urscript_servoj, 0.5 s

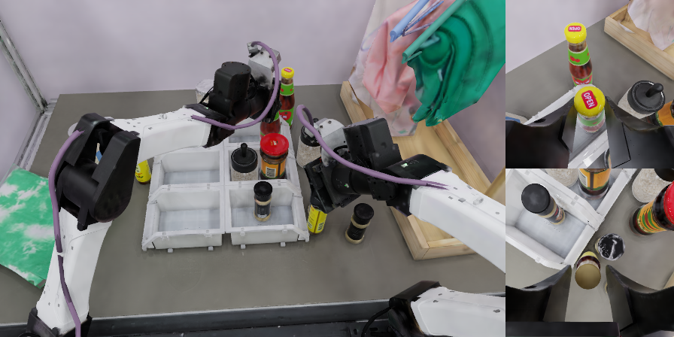R joints 23 59 41 -27 -6 -8, 258 -180 137, 59 38 -71, 55 -84 0, 47. L joints -39 126 98 14 0 0, 508 -99 176, 76 -60 -26, -62 -78 0, 33. Camera -197 -7 765, 64 -4 -76, -6 -100 0
servoj([0.4058, 1.0287, 0.7204, -0.4746, -0.0999, -0.1390]) # right
rq_move(116) # right
servoj([-0.6757, 2.2033, 1.7036, 0.2384, -0.0034, 0.0026]) # left
rq_move(157) # left

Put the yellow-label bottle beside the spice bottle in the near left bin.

servoj([0.4066, 1.0287, 0.7198, -0.4745, -0.0994, -0.1386]) # right
rq_move(255) # right
servoj([-0.6749, 2.2027, 1.7039, 0.2470, -0.0088, 0.0000]) # left
rq_move(0) # left
